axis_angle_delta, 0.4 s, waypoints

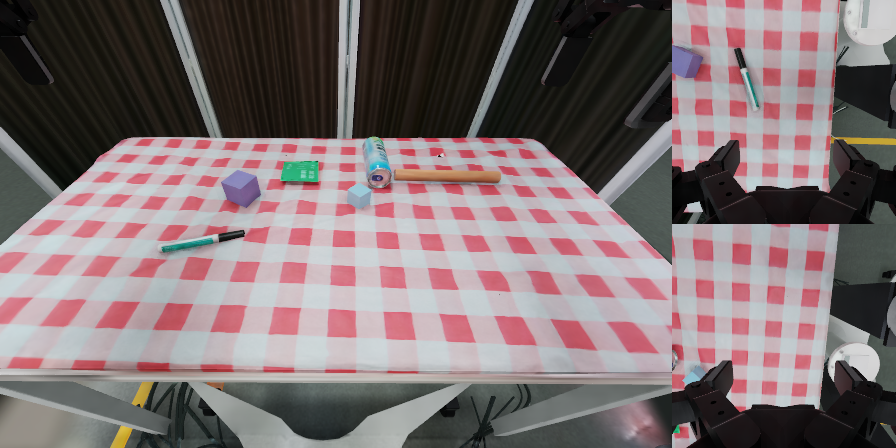R 327 -223 296, -3 1 -100, -100 -5 3, 85. L 328 263 293, -2 0 -100, -100 -2 2, 79. Camera 105 -19 369, 70 0 -71, 1 -100 1

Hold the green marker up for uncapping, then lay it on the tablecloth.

right position: 4.3 11.8 -4.8; rotation: 0.76 0.07 0.65 7.3; gripper: 7.6
left position: 2.8 0.6 -6.7; rotation: -0.72 -0.16 0.67 9.2; gripper: 6.6
